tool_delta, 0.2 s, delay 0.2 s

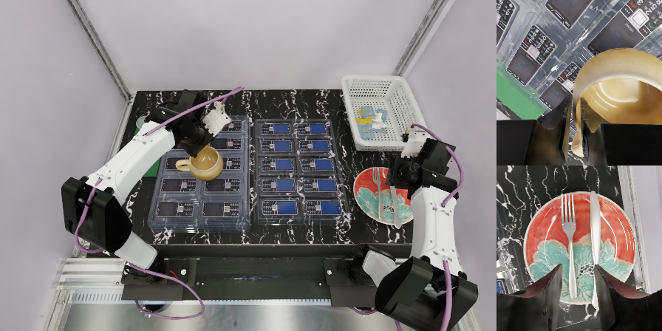R 438 704 371, 22 74 64, 97 -12 -19, 32. L -173 681 465, 14 89 44, 64 26 -72, 7. Camera 856, -1 86 51, 100 2 0

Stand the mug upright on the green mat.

R500500500500500500501 L487478502500500501493
